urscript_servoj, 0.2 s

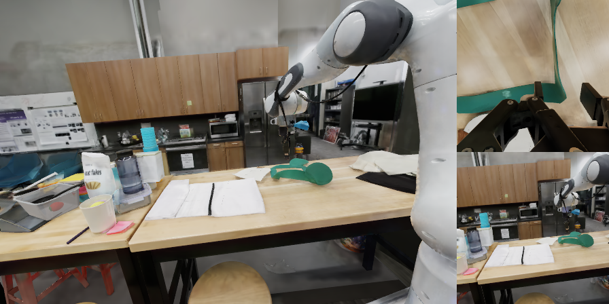R joints 10 13 -18 -106 3 119 -61, 610 -80 147, 0 -3 -100, -78 62 -1, 46. Camera -107 413 411, 94 -24 -25, -27 -96 -9
servoj([0.1769, 0.2213, -0.3195, -1.8491, 0.0484, 2.0749, -1.0656])
rq_move(121)

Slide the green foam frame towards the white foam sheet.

servoj([0.1580, 0.1951, -0.3223, -1.8876, 0.0703, 2.0893, -1.1242])
